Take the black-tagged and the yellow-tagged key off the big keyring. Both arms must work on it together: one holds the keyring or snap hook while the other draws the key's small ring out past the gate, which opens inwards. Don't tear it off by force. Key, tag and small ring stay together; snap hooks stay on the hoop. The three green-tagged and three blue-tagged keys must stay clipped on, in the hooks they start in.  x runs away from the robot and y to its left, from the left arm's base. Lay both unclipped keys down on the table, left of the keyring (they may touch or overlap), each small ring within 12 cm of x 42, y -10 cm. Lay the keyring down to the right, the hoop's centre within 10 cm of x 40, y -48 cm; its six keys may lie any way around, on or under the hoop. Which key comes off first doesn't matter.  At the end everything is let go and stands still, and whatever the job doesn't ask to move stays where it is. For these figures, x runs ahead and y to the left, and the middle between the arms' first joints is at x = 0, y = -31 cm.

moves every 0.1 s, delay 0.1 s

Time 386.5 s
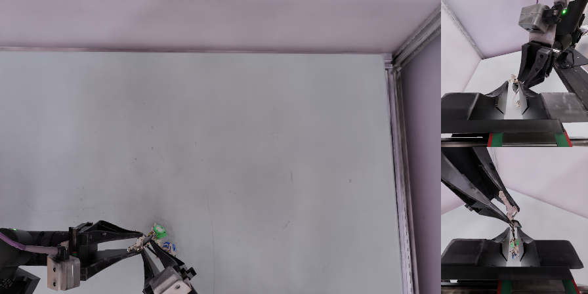C578 R469704247443503582582499557017 L467692244600500499499522402024

hold
hold
hold
hold
hold
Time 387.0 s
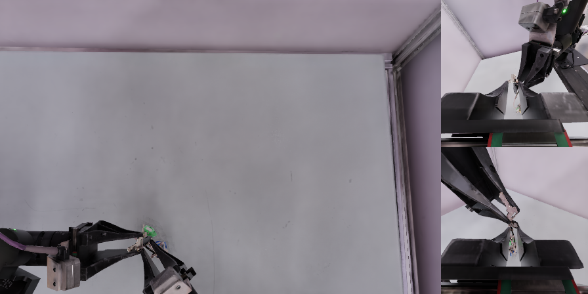C578 R469703247443502582582500557017 L467692244600500499499522402024

hold
hold
hold
hold
hold
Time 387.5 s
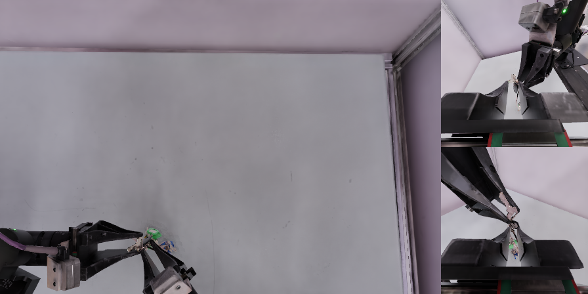C578 R469703247443502582582500557017 L467692244600500499499522402024

hold
hold
hold
hold
hold
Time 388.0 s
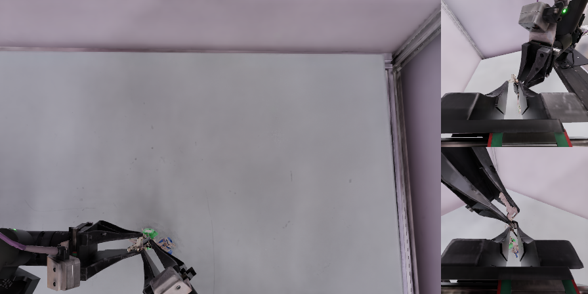C578 R469703247443502582582500557017 L467692244600500499499522402024

hold
hold
hold
hold
hold
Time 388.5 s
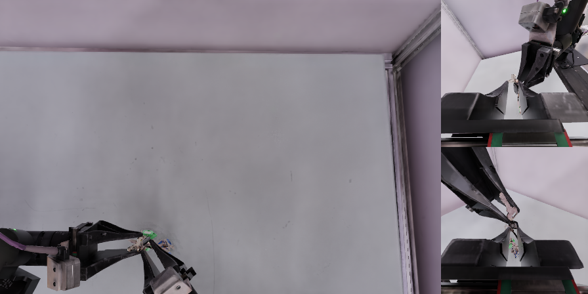C578 R469703247443502582582500557017 L467692244600500499499522402023

hold
hold
hold
hold
hold
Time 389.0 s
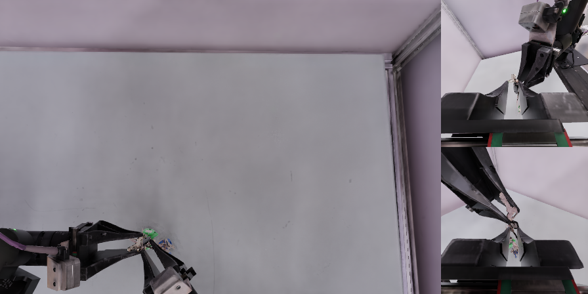C578 R469703247443502582582500557017 L467692244600500499499522402023

hold
hold
hold
hold
hold
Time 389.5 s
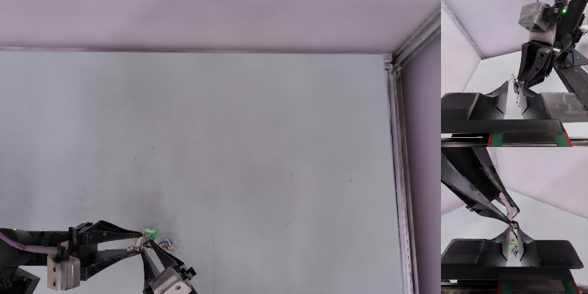C578 R469703247443502582582500557017 L467692244600500499499522402023

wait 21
R499501500
R498503500
R497503501
R496504501
R496501500
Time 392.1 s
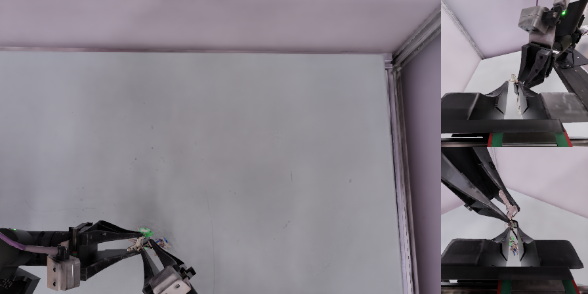C578 R469705247443503582582499557017 L467692244600500499499522402023

R497497499
R497494499
R498493500
R498493500
R498493500
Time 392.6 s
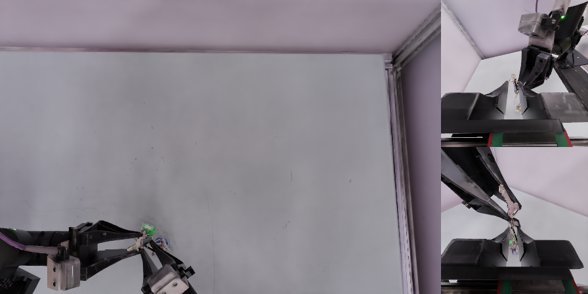C578 R468706247443505582582499557017 L467692244600500499499522402023

R498494500
R499494500
R500496501
R501497501
R501498501
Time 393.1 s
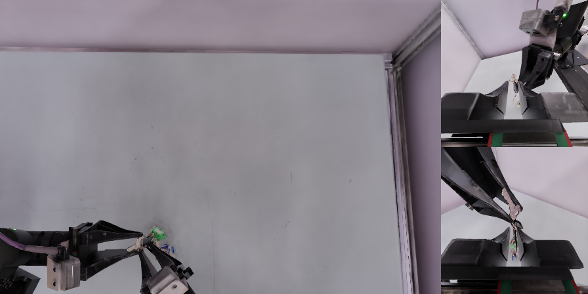C578 R468705247442503582582499558017 L467692244600500499499522402023

hold
hold
hold
hold
hold
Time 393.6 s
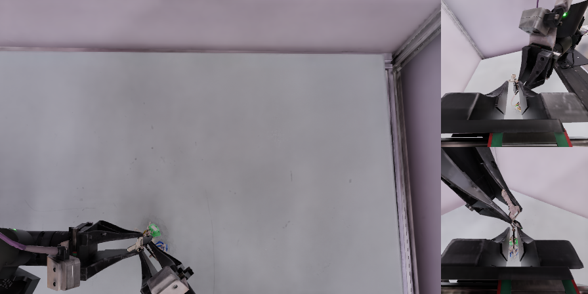C578 R468704247443502582582500557017 L467692244600500499499522402023

hold
hold
hold
hold
hold
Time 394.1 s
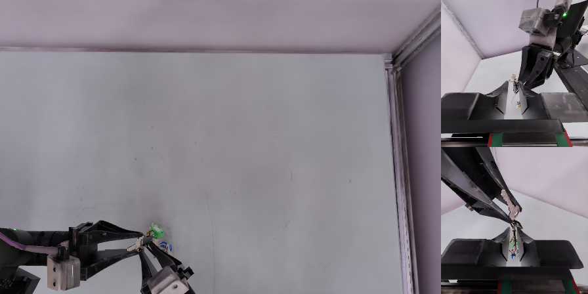C578 R468704247443502582582500557017 L467692244600500499499522402023

hold
hold
hold
hold
hold
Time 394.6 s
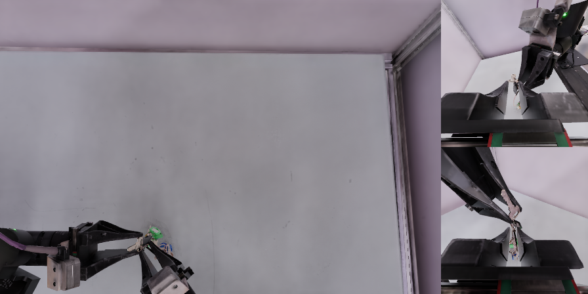C578 R468704247443502582582500557017 L467692244600500499499522402023

hold
hold
hold
hold
hold
